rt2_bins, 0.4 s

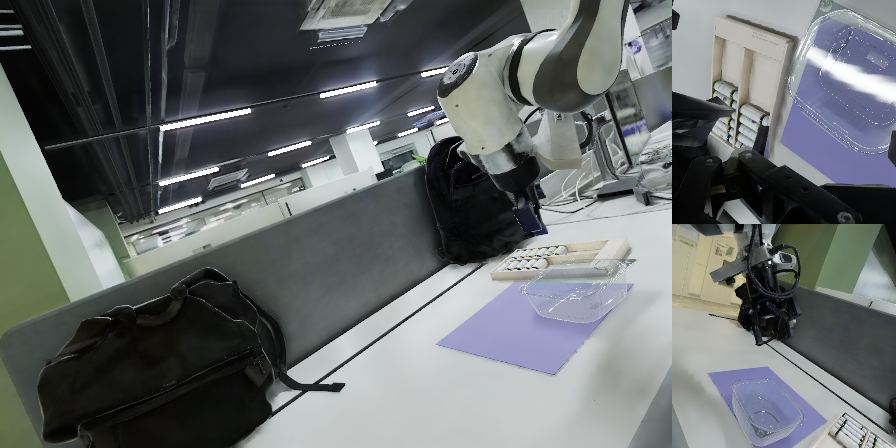R 418 -67 210, 18 -55 -82, -22 79 -58, 83. Camera 60 579 377, 86 -51 -5, -49 -79 -38

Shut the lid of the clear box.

0 127 129 131 131 127 128 1
